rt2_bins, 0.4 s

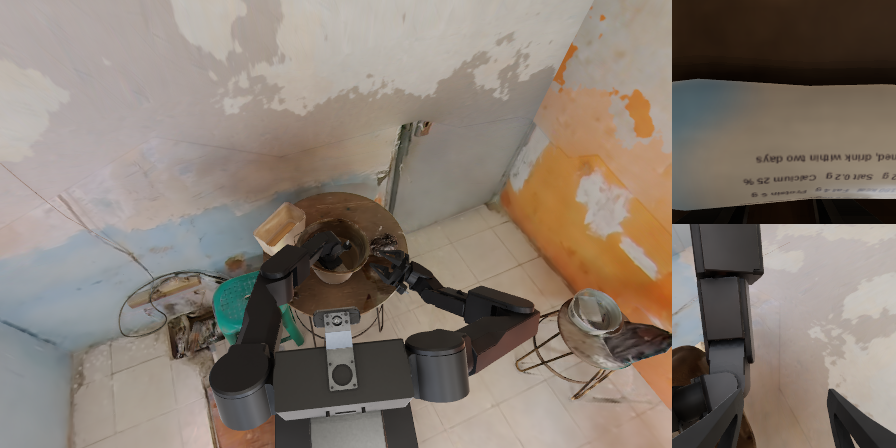R 401 -156 262, 37 85 37, 28 -48 83, 57. L 504 14 26, -14 15 -98, -86 -51 4, 39. Camera -164 7 1325, 56 -3 -83, -10 -99 -3

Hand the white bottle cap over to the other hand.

0 128 128 128 128 128 128 107 133 121 156 121 124 126 255
